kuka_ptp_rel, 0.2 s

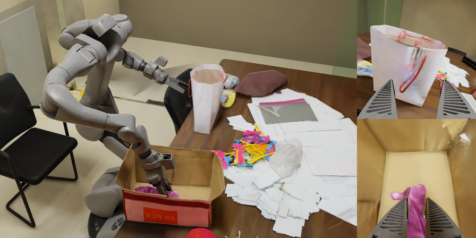R joints 71 -88 -169 -118 99 -40 -21, 446 -348 50, 36 10 -93, 25 -97 0, 46. L joints 159 -18 -8 -166 -19 13 -16, 298 266 215, 93 2 -36, 14 -94 30, 119. Camera 902 -1456 1265, -29 77 -56, 94 35 0

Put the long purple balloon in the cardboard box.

R: PTP_REL {A1 -1.46, A2 0.67, A3 0.40, A4 0.10, A5 -0.07, A6 1.36, A7 0.16}
R: GRIP(13.6)
